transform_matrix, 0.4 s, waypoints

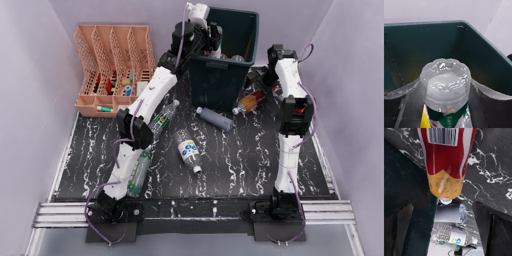R 497 -270 108, 17 12 -98, -81 -55 -21, 88. L 575 -69 372, 81 -59 2, -58 -80 18, 55. Camera -178 13 947, 51 0 -86, 0 -100 0
right matrix: 0.566 -0.807 0.169 0.497 -0.824 -0.553 0.120 -0.270 -0.003 -0.208 -0.978 0.108; gripper: 0.088
left matrix: 0.089 -0.580 0.810 0.575 0.155 -0.795 -0.586 -0.069 0.984 0.178 0.019 0.372; gripper: 0.055

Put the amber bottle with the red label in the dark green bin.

right matrix: 0.567 -0.806 0.169 0.497 -0.824 -0.555 0.119 -0.270 -0.002 -0.207 -0.978 0.108; gripper: 0.089
left matrix: 0.058 -0.607 0.792 0.570 0.167 -0.777 -0.607 -0.075 0.984 0.168 0.056 0.385; gripper: 0.089
